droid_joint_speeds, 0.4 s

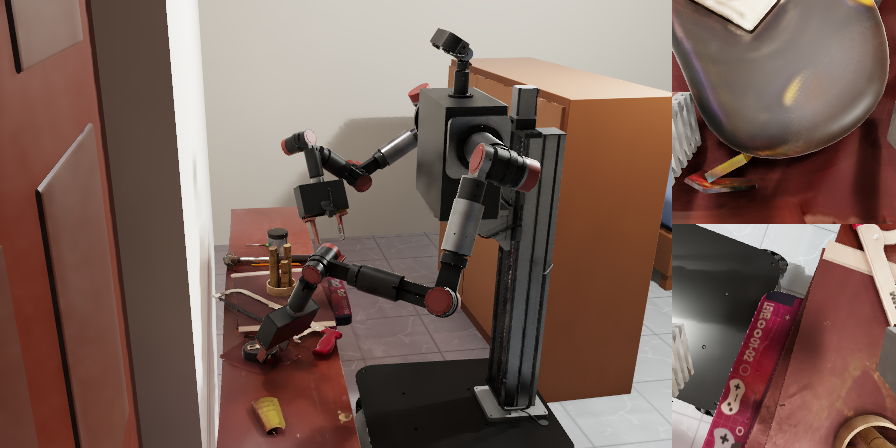R joints 150 -102 -110 -67 46 118 -66, 351 -14 193, -17 43 -89, 93 36 0, 70. L joints -109 -70 122 -91 -37 69 19, 521 300 22, 33 -38 -87, -74 -67 1, 69. Camera 514 1775 889, -9 -93 -34, -99 10 0

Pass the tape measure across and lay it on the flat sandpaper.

[0.02, 0.04, 0.13, -0.10, -0.02, 0.16, -0.02, 0.00, -0.04, 0.03, 0.00, -0.14, -0.02, 0.14, -0.09, 0.00]
